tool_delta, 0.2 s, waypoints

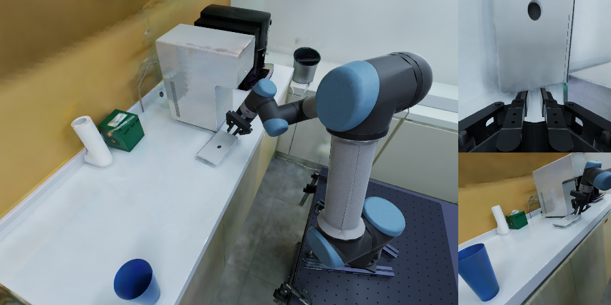R 14 721 800, -40 89 22, -77 -45 44, 17. Camera 753, 0 73 68, 100 0 0

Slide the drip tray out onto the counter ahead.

R548497498501498503499
